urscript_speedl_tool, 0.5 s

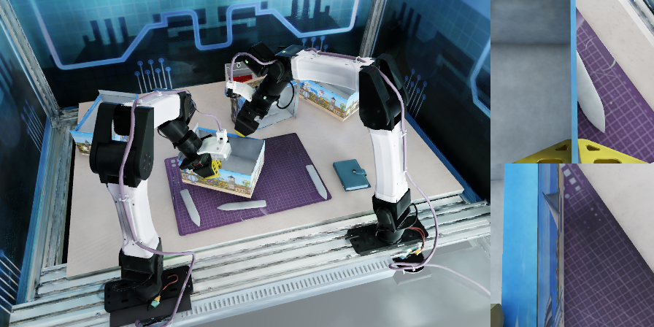R -7 706 814, -50 87 3, 27 13 95, 83. L -80 747 664, 57 80 -18, -29 0 -96, 2. Camera 856, 0 73 68, 100 1 0

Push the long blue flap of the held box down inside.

speedl(in_tool([0.010, -0.024, 0.007, 0.00, 0.00, 0.00]), a=5) # right
rq_move(101) # right
speedl(in_tool([0.000, 0.000, 0.000, 0.00, 0.00, 0.00]), a=5) # left
rq_move(255) # left
